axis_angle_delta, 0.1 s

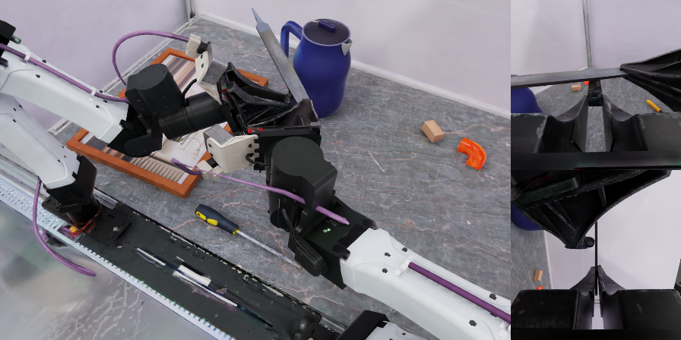R 220 -66 304, 84 54 1, -2 0 100, 4. L 243 -20 279, 60 -75 28, -78 -63 -3, 18. Camera -205 -227 716, 54 31 -78, 50 -87 0

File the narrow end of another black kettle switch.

right position: 0.0 0.1 -0.3; rotation: -0.18 0.73 0.66 0.7; gripper: 0.0
left position: 0.8 0.6 0.2; rotation: -0.63 0.76 -0.15 6.6; gripper: 0.0
